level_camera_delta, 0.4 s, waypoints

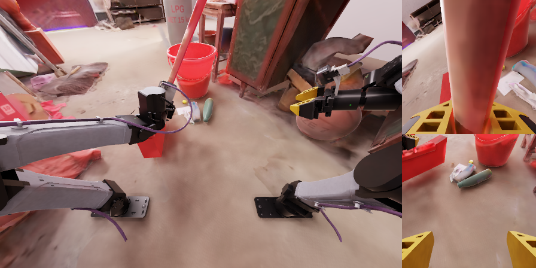R 335 254 350, -68 47 56, 64 1 77, 70. L -159 320 454, -9 20 98, 89 45 -1, 23. Camera 549, 1 78 63, 100 -1 0

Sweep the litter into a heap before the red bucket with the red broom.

R500500500500499500501 L464500532503501500477
